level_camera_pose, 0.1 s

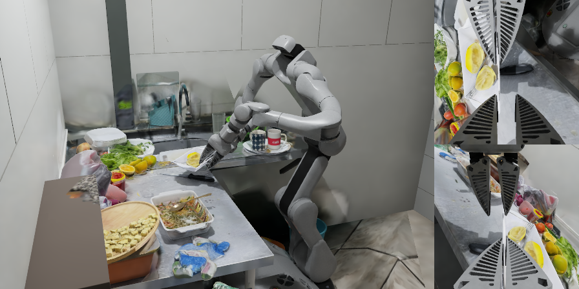R -41 714 1744, -69 43 -58, -70 -59 40, 5. L -55 702 1655, -52 82 24, 72 57 -38, 35. Camera 810, 0 34 94, 100 0 0
R490679686431543442430441540005 L486676664448582524572557462035

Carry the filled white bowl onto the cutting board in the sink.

R486679697426543448433441546000 L483667672449581530567559455035
